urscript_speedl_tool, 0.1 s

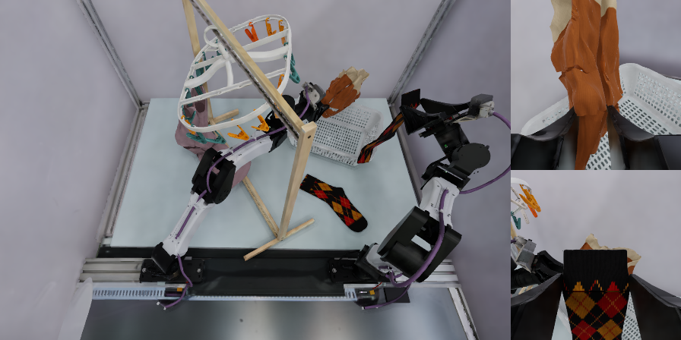R 419 561 533, -40 -32 86, 88 13 46, 72. L 227 718 698, 85 -10 52, 53 17 -83, 27. Camera 967, -1 86 51, 100 2 0

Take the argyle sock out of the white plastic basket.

speedl(in_tool([-0.010, 0.010, 0.003, 0.00, 0.00, 0.00]), a=5) # right
rq_move(161) # right
speedl(in_tool([-0.063, 0.041, 0.031, -0.23, -0.40, 0.68]), a=5) # left
rq_move(213) # left
